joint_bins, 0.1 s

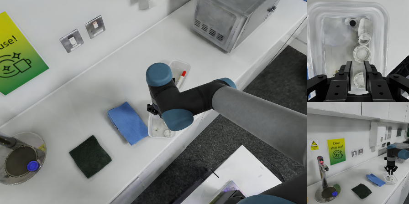R joints -198 -81 123 -129 -96 24, 460 -31 88, -7 -8 -99, -65 -75 11, 15. Camera 229 211 832, 37 -29 -88, -63 -78 -1

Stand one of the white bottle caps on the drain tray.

128 128 128 128 128 128 46
